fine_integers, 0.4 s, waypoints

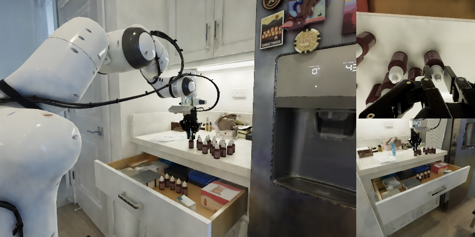R 757 -80 62, 9 -4 -100, 34 94 0, 23. Camera -183 -369 278, 93 36 -12, 36 -93 0
75659,-8035,6175,5247,29988,-295,2317

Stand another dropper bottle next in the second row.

75646,-8022,7155,5265,29987,-273,13
